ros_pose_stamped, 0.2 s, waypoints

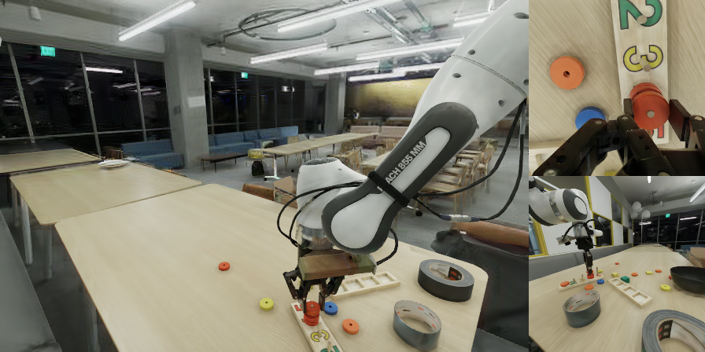R 475 127 57, 0 0 -100, 58 81 0, 36. Camera 195 557 500, 69 -68 -25, -71 -71 -2
pose: {position: {x: 0.4747, y: 0.1275, z: 0.0573}, orientation: {x: 0.307, y: 0.952, z: -0.001, w: 0.000}}
gripper: {position: 0.0355}

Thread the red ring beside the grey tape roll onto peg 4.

pose: {position: {x: 0.4790, y: 0.1260, z: 0.0373}, orientation: {x: 0.310, y: 0.951, z: 0.000, w: -0.003}}
gripper: {position: 0.0004}
